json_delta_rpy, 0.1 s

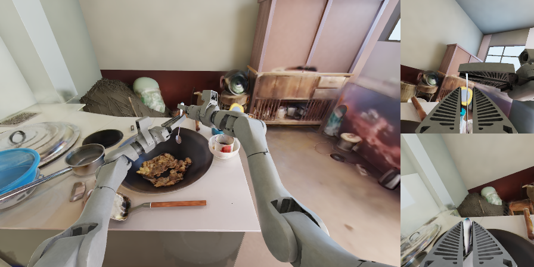R 775 112 300, 76 63 -17, 52 -74 -42, 18. L 747 113 257, 72 -66 20, -69 -66 32, 24. Base. Camera 47 23 621, 84 0 -55, 0 -100 2

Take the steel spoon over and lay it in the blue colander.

{"right": {"position": {"x": 0.1, "y": -0.4, "z": 0.3}, "grip": 0.00}, "left": {"position": {"x": 0.6, "y": -0.7, "z": 0.3}, "grip": 0.00}}
